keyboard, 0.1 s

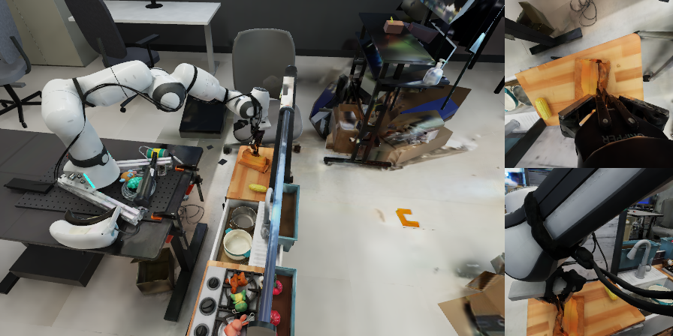R 16 959 1108, -7 98 -17, 39 19 90, 9. Camera 1014, 0 70 72, 100 0 0

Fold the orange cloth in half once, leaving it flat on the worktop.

> x9
